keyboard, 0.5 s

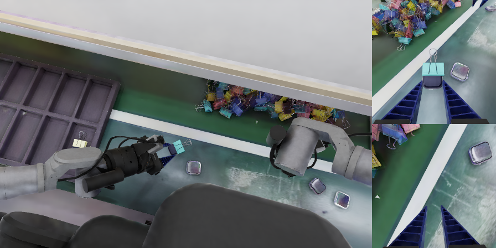R 318 810 144, 28 96 8, 27 0 -96, 28. L -52 806 177, 74 58 34, 42 0 -91, 39. Camera 876, 0 95 32, 100 0 0

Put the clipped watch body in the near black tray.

R> d30 f3 w19 i1 q6 l4 x1 L> a56 r3 w30 q10 x39
